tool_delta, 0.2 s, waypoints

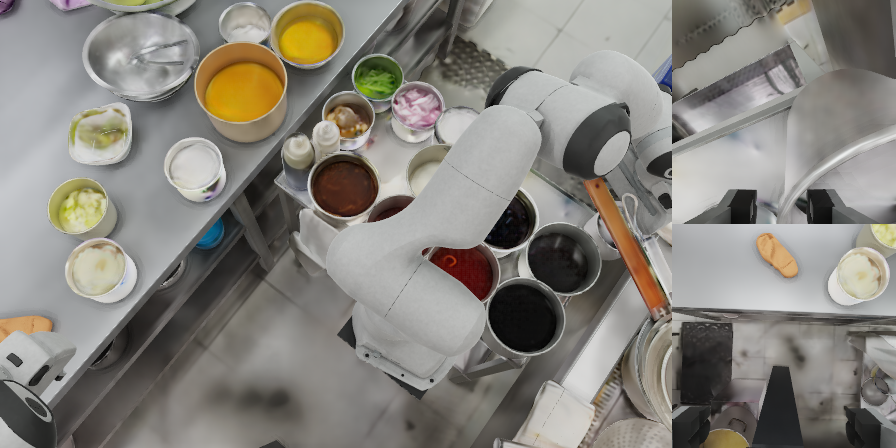R -441 949 20, 1 100 1, 59 -1 81, 78. L 595 1286 439, -45 87 -21, 43 0 -90, 27. Camera 1306, 0 96 29, 100 0 0

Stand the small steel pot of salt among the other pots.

L500501501500500500499
